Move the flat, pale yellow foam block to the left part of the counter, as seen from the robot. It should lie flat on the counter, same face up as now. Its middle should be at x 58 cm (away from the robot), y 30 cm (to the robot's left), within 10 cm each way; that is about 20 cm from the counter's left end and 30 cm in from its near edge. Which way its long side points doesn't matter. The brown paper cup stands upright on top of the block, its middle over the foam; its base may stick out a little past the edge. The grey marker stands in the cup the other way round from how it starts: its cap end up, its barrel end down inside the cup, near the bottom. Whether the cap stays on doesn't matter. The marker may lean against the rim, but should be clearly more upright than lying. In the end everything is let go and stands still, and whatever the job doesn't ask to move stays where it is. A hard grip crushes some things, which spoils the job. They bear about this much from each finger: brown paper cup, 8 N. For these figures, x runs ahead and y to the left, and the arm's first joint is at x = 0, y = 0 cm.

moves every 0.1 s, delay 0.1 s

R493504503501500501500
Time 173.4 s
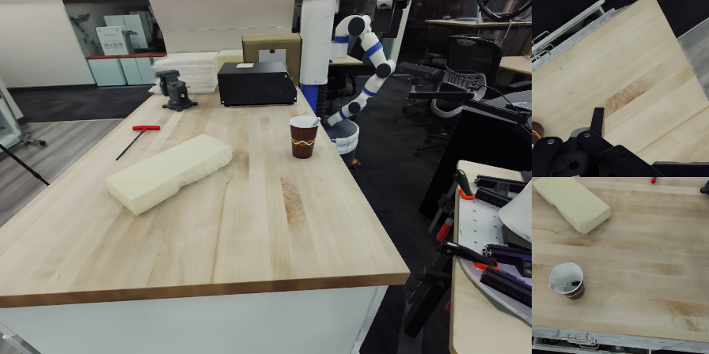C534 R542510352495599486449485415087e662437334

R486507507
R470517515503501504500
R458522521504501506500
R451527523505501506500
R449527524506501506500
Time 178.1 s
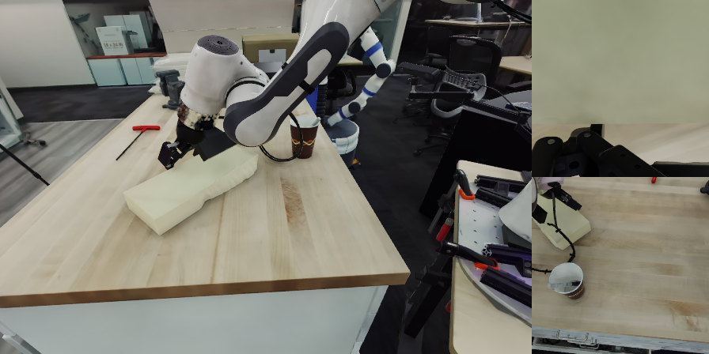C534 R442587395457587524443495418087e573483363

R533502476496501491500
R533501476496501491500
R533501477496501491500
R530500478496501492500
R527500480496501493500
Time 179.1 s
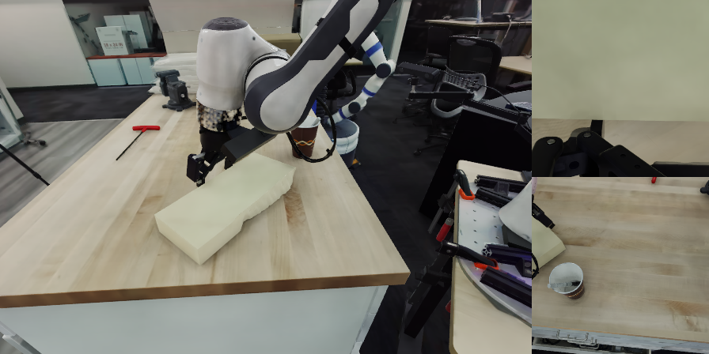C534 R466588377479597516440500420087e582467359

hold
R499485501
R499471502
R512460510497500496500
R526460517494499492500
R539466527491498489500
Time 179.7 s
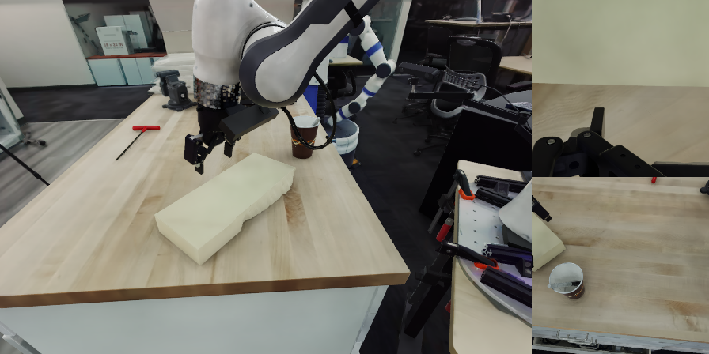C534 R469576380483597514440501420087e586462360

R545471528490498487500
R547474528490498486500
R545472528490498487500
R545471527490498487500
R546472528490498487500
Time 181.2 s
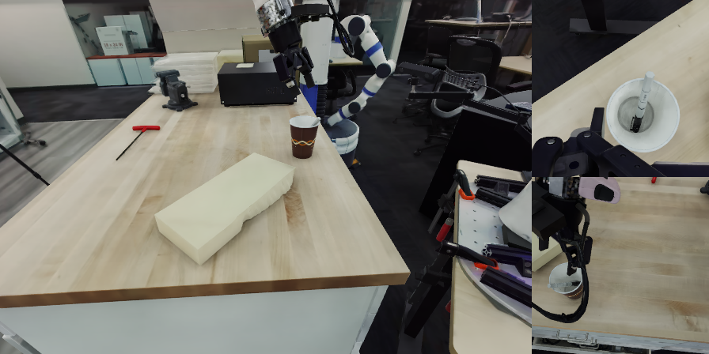C534 R526547418539589476447500415087e600456377

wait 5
R504508498500502500460
R507515495500505500460
R512526490500507501460
R515529488500507501460
R514526489500504501466
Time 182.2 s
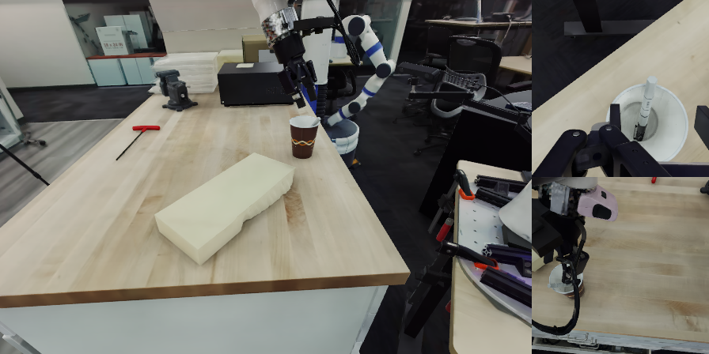C534 R529555416537589473441501419059e601455377

R510521491500501501475
R505512494500500501486
R504507496500500500495
R501502498499500500471
R501500499499500500469
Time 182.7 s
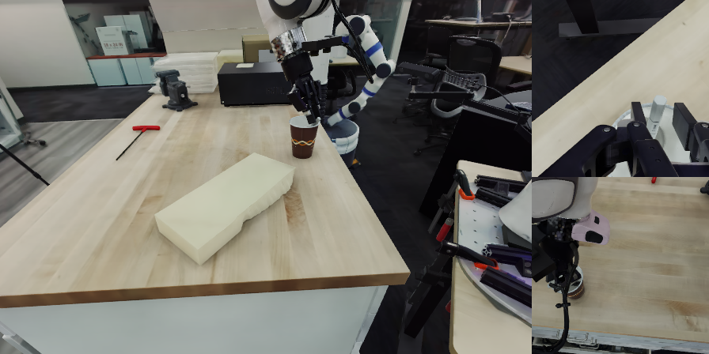C534 R533564413536589473439501421028e602453376

R500500499500500501473
R500500499500500501483
R501500499500500500490
R501500498499500500490
R501500499499500500490
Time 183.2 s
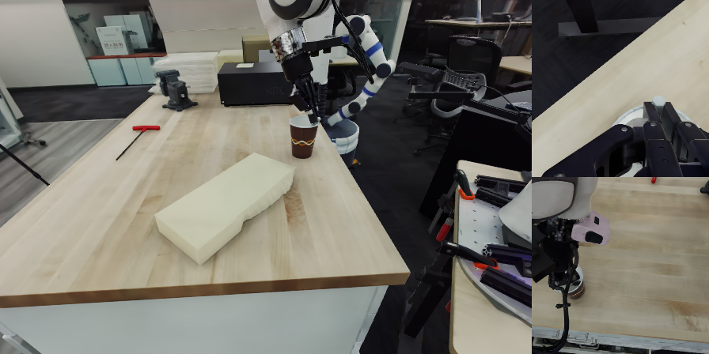C534 R533564413536589473439500421010e602453376

hold
hold
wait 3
R500491500
R500482500
R499460500
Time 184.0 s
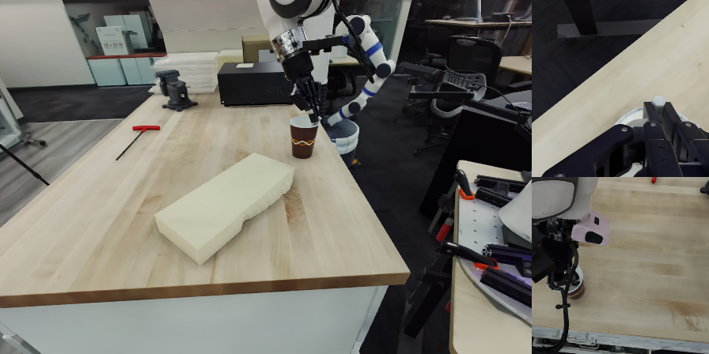C534 R533562413536589472439500421010e603453376

R500446500
R500437501
R499438502500499501490
R494471516500485513490
R490501530499472524490
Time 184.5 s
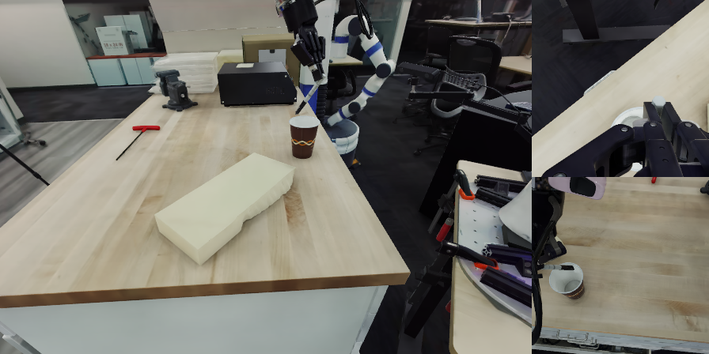C534 R532534414534591474444497417010e609448372

R493538534500469528490
R493551528499468529490
R491554523500468529490
R496531514500482517490
R495526515499483516490
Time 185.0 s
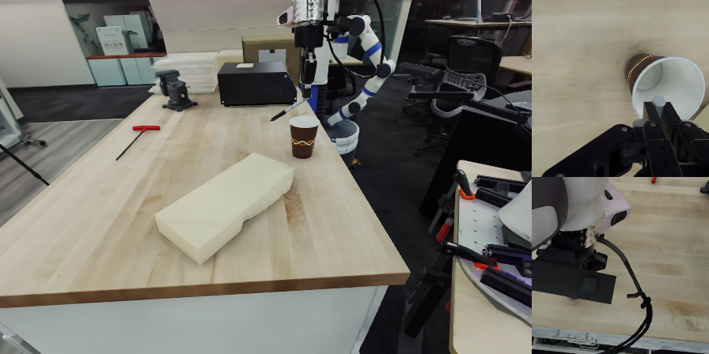C534 R528553429499598481502481402010e616444373

R491516509500484513490
R494531517499483517490
R496524512500484513490
R492528515499483517490
R495521512500484513490
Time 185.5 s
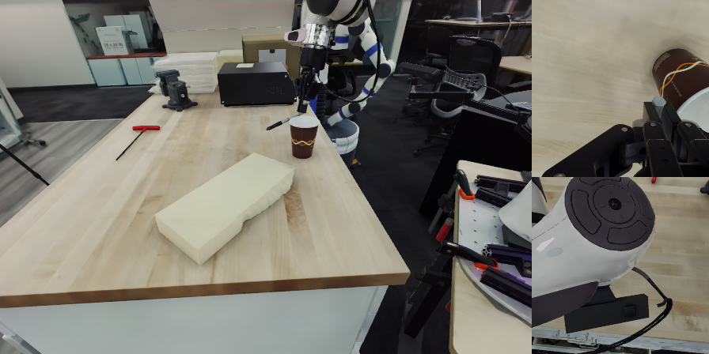C534 R525566436480595476538485409010e615448380

R493531518499483517490
R494520513500486512490
R492529518499484516490
R494517511501487512490
R495525508499496506490
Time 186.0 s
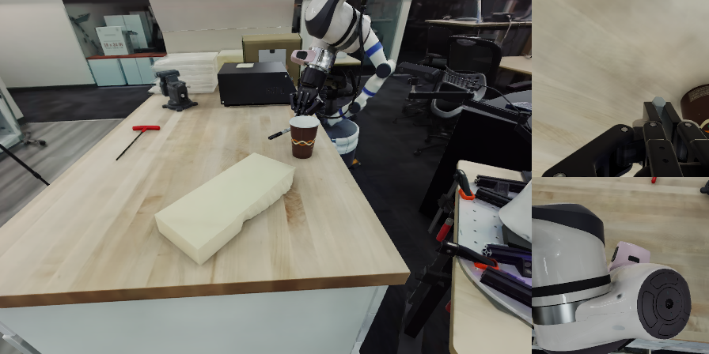C534 R523580443465587467566498425010e614456392

R498528502501498501490
R495522500
R499514503
R499500503500500501525
R499499501500500500525
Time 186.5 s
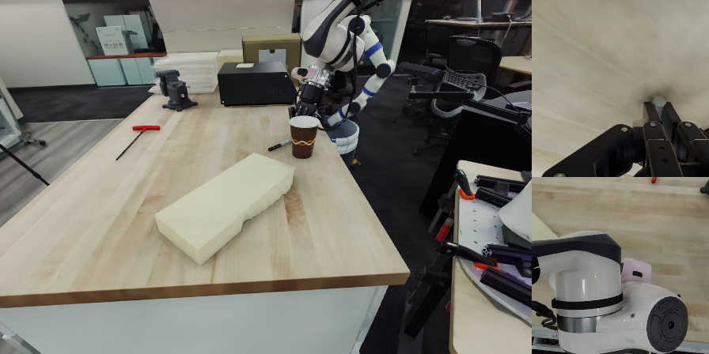C534 R522590444463586465568500427010e612462398

R499500501500500500525
R500500501500500500515
R500500501500500500506
hold
hold
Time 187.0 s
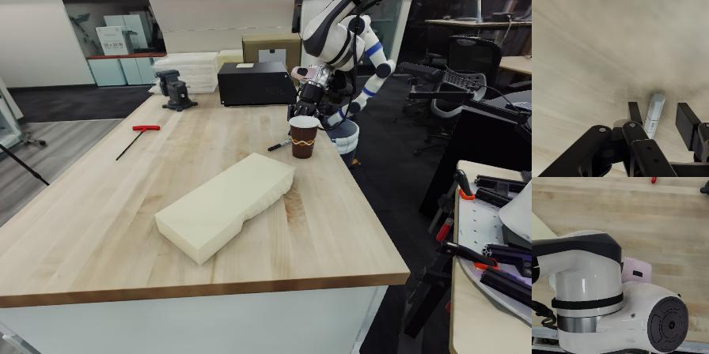C534 R522590444463586465568500427035e612461397

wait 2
R500482501502500498500
R501464501504499496500
R498448496513500485506
R496448492520500476506
R486463485525500472505
R486477485524501473500
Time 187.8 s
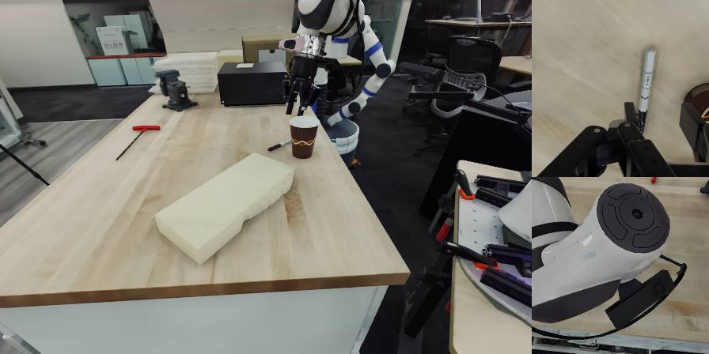C534 R520569442485598486569500428041e609453383

R483501487524501473500
R474513481524501473500
R467524476525501473500
R467526477525501473500
R469514480522501476500
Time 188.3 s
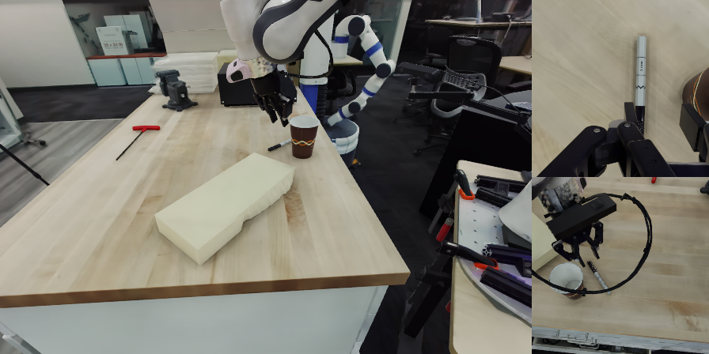C534 R509571431528592526569499427042e591460371

R470503481519501479500
R483495491510501490500
R494497500503500498500
R503497508
R503498503
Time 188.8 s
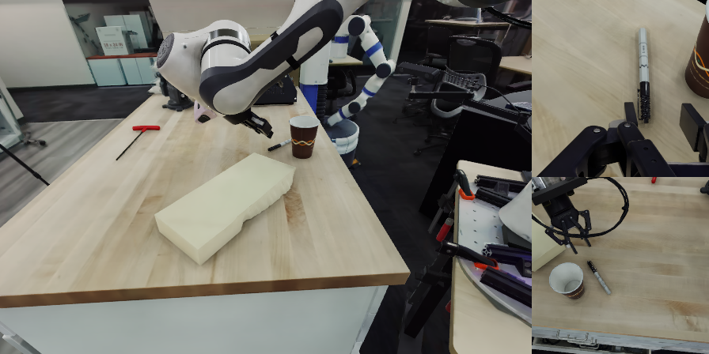C534 R499575423552570549568500427042e572485362

R499502496
hold
R500499503
R500499502
hold
